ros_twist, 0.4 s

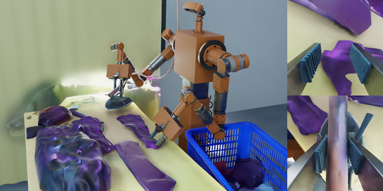R 405 -309 149, 22 41 -89, 75 -65 -11, 30. L 371 277 57, 51 -26 -82, 23 -88 42, 43. Camera 942 1678 850, -32 -88 -34, -94 34 0

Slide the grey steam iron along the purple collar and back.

right_twist: {linear: {x: 0.025, y: -0.156, z: -0.055}, angular: {x: 0.00, y: -0.01, z: 0.01}}
right_gripper: {position: 0.000}
left_twist: {linear: {x: 0.008, y: 0.009, z: 0.002}, angular: {x: 0.00, y: -0.01, z: 0.00}}
left_gripper: {position: 0.050}
